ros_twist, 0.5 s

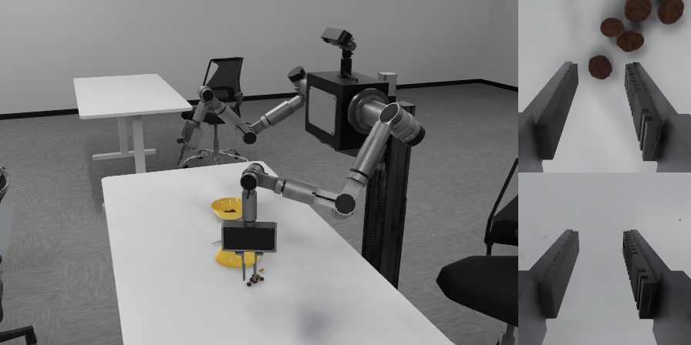R 547 -388 153, 42 0 -91, -1 -100 0, 24. L 501 378 33, 0 0 -100, -92 38 0, 26. Camera 940 1680 869, -32 -88 -34, -94 34 0

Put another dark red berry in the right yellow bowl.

right_twist: {linear: {x: 0.000, y: 0.000, z: 0.000}, angular: {x: 0.00, y: 0.00, z: 0.00}}
right_gripper: {position: 0.025}
left_twist: {linear: {x: -0.001, y: 0.000, z: -0.031}, angular: {x: 0.00, y: 0.00, z: 0.00}}
left_gripper: {position: 0.025}
